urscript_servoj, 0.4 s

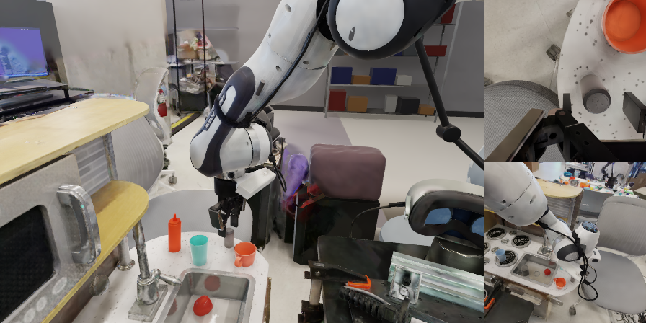R joints -19 67 -18 -80 27 144 -27, 580 -383 56, 0 0 -100, 35 94 0, 56. Camera 397 326 531, 19 -92 -35, -98 -20 0
servoj([-0.3242, 1.1697, -0.3087, -1.4011, 0.4689, 2.5192, -0.4663])
rq_move(93)

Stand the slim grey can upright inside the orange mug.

servoj([-0.3244, 1.1716, -0.3078, -1.4011, 0.4689, 2.5248, -0.4663])
rq_move(104)
